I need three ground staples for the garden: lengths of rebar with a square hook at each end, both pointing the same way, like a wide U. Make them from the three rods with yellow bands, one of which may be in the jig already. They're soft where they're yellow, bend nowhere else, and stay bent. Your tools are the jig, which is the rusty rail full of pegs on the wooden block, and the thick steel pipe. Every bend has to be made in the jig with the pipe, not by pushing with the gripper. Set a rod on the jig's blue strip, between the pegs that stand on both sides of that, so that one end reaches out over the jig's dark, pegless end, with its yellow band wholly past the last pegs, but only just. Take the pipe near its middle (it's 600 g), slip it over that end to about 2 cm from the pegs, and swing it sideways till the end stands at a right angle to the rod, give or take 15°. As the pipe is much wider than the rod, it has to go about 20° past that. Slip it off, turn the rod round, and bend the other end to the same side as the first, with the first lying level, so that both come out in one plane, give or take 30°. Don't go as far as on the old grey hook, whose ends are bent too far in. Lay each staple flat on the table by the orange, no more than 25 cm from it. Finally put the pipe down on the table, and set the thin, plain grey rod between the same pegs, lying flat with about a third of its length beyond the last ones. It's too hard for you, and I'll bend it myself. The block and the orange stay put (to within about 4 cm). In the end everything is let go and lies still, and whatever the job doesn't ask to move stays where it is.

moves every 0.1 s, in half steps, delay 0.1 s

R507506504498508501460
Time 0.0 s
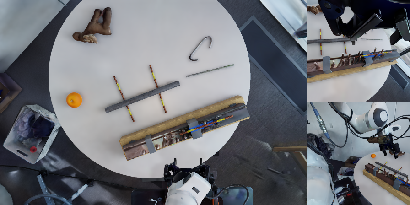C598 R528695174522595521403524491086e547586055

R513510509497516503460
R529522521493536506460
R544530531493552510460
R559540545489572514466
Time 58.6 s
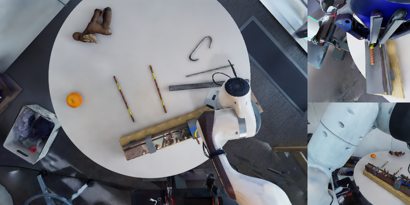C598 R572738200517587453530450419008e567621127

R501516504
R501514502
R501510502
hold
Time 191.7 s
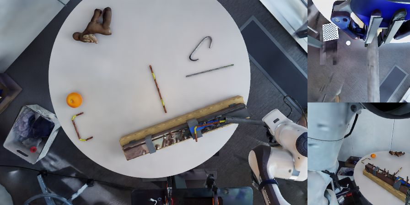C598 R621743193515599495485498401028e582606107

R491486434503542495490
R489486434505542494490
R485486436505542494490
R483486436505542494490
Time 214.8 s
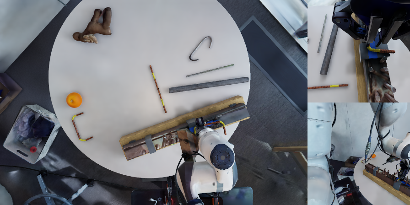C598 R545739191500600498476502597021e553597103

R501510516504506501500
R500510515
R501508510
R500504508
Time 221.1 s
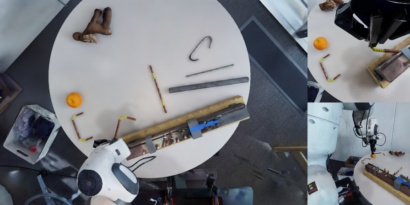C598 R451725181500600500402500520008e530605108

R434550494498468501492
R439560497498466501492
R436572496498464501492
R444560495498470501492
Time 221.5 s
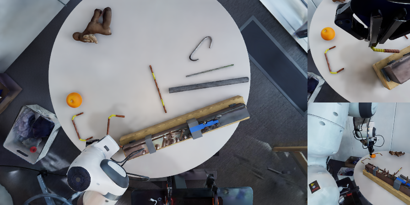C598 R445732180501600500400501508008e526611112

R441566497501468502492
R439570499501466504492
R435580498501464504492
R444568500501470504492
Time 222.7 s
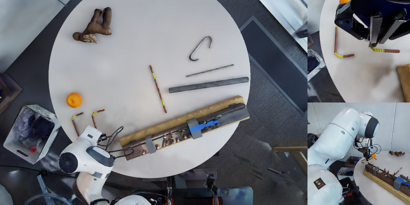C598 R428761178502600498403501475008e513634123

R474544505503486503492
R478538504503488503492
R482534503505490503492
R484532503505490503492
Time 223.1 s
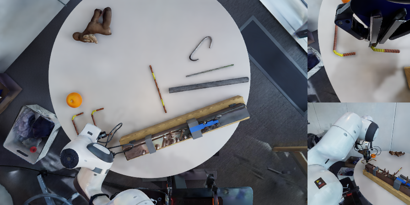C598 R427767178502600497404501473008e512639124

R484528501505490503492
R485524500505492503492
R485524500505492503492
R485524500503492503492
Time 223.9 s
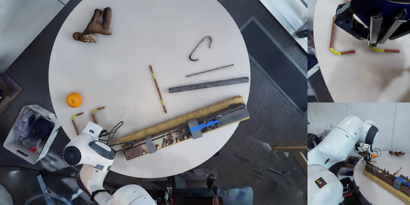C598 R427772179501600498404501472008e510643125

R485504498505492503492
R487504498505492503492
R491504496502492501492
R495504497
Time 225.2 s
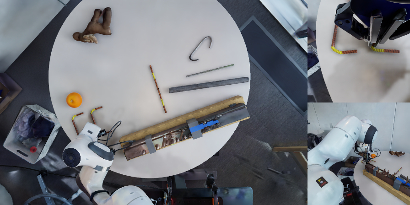C598 R425773179500600500405500469023e509643124

R499500498500500500508
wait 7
R502482499
R502464499
R530446523
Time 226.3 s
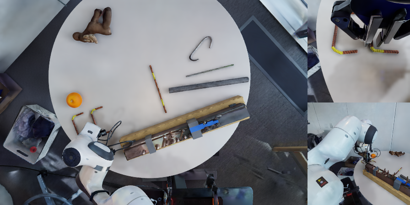C598 R425772179500600500405500468027e510642125

R557432546
R593430569
R621432579
R636438579495500497500
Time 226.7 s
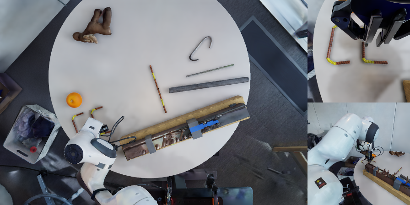C598 R433765190499600502405500468027e514639126

R637444575493500498500
R633448569493500498500
R629452569493500498500
R626456567495500497500
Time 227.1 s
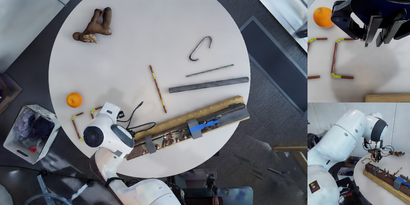C598 R452759206499600502405500469027e524635130

R623458570495500497500
R620460575
R620462582
R614466581
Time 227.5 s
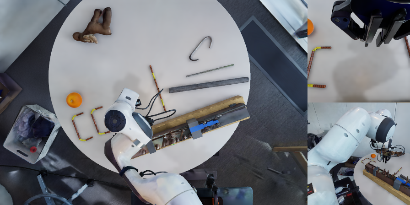C598 R471755220500600502405501469027e533634132

R610470582
R592478573
R577486565
R553494547
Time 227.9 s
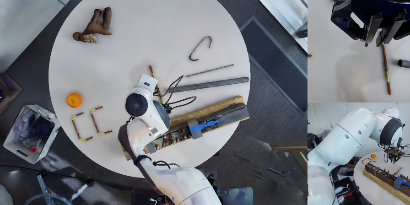C598 R487750232500600501405501469027e539636134

R537496535
R521498521
R512498511
R506498505
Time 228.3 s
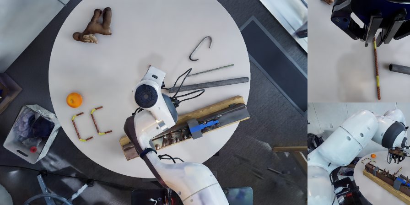C598 R491750236500600501405501468027e541638136

R504498501
R504498499
hold
hold
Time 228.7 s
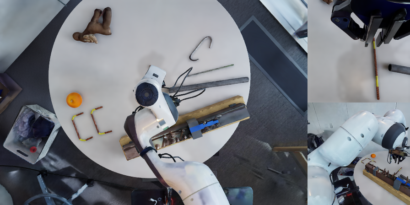C598 R492750236500600500405500469027e541639136

hold
hold
hold
hold
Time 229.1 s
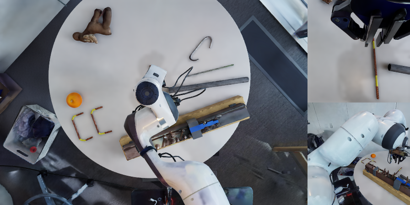C598 R492750236500600500405500469027e541639136

R509512487
R519524473
R533542457
R546554445
R557556437
R563552431
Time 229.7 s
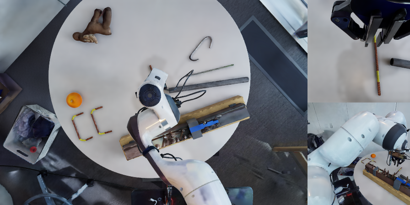C598 R495759231499600497405498469027e543639136

R563542431
R560532434505498496500
R552520443505498496500
R541516455505498496500
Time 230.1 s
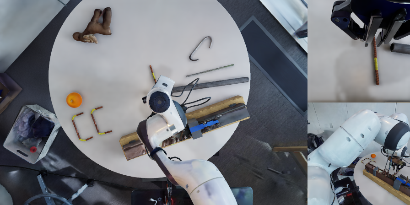C598 R501768223498600497405497469027e546638136

R534514465505498496500
R528512475507498496500
R525510480507498496500
R522504483507498496500
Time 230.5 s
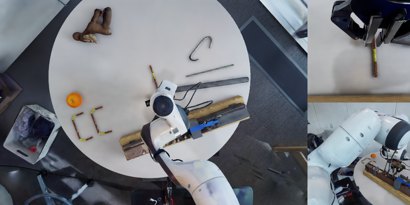C598 R503771220499600497405498469027e547637136

R519506486507500496500
R516508489505500496500
R514512492505500496500
R513514494507500496500
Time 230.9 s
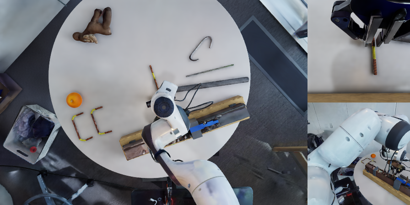C598 R504772220499600496405498468027e547637136

R513514494508500498500
R512510497508500498500
R511506495508500498500
R511502495505500496500
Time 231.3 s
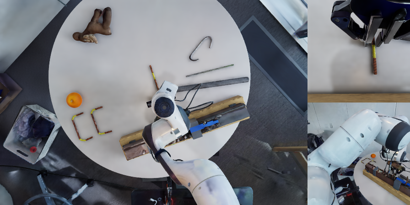C598 R504774220499600497405498468027e547638137

R511502495505500496500
R511502495505500496500
R509500495505500496500
R507498494
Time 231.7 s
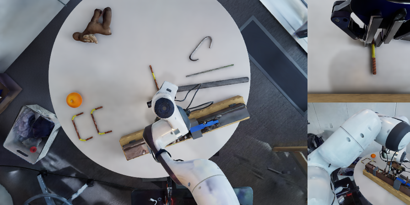C598 R505775220500600498405499467027e547638137

R505494494
R505494494
R505494494
R505494496
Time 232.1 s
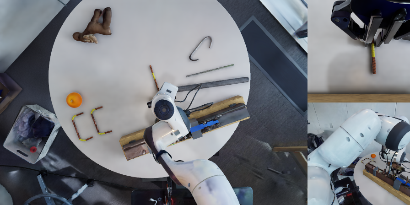C598 R505775219500600499405500468027e547637136

R501494498
R500496500
R498496501
hold
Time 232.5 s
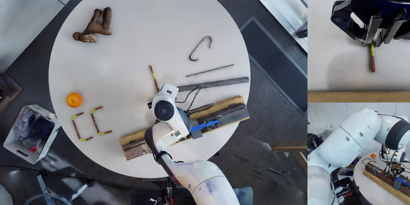C598 R505774219500600499405500468027e547637136

hold
hold
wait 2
R501502502501500502474
R500502500501500502474
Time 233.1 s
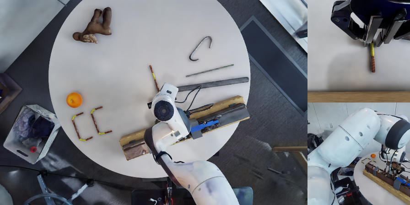C598 R505774219501600499405500468018e547636136

R500502500501500502478
R500500500500500500487
R500500500500500500492
R500500500500500500493
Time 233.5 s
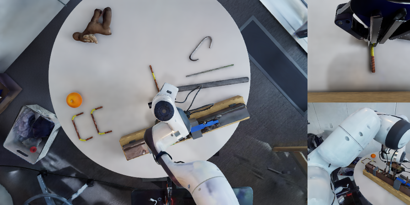C598 R505773219500600500405500468008e547635135

R500500500500500500493
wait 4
R500482500
R500464500500502500493
R507430496500514500493
R511402488498528501493
R524372474496550501493
R534354461494566502493
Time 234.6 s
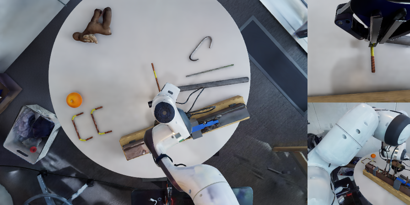C598 R506764221501600502402501479008e548629132

R542342450494578502493
R546336445494584502493
R547336440494588502493
R545336441494588502493
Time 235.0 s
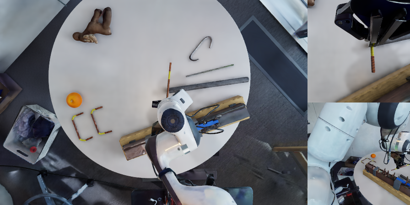C598 R512741218500600502402500520008e549614122

R557354431494592502493
R567372424495594504493
R584420411495590504493
R597460403495584504493
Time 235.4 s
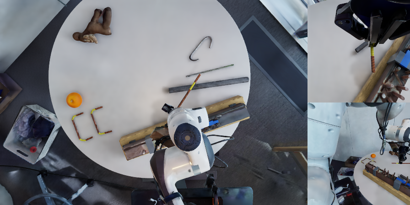C598 R525721209501600502426500567008e550600106

R593494404495574504493
R583512413497568505493
R563516431500556506493
R548514444500546506493
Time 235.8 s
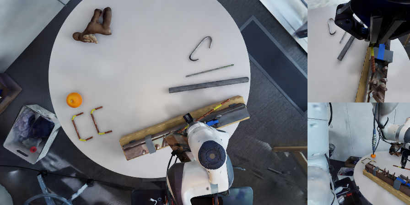C598 R538722198502600499450501587008e552595098

R530508462502534506493
R517502474501526504493
R504496486501516504493
R494492495501508504493
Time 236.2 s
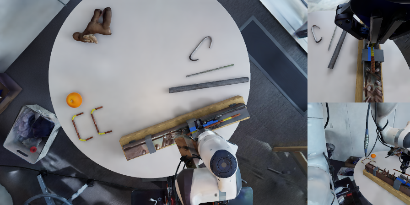C598 R544725192502600499464501593008e553593094

R492490502502504506493
R491490505
R491490505
R491492505
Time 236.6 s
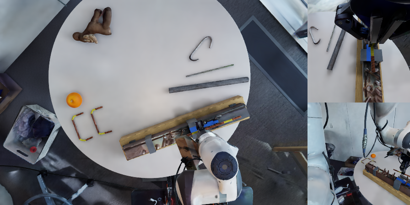C598 R544724192501600500466501594008e553593094

R491492505
R493494504
R495498504
R497500503
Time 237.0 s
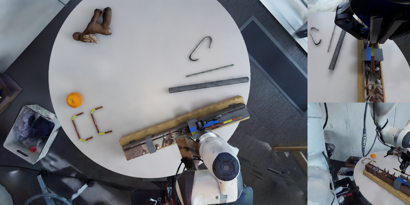C598 R543724192500600500466500594008e553592093

hold
hold
hold
hold
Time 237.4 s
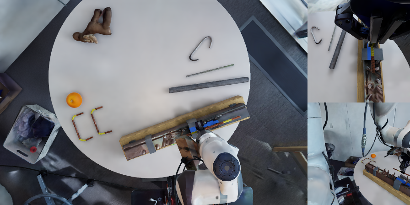C598 R543724192499600500465500594008e553592093

hold
R499512504
R500524506
R499538504
R499550502
R502556499
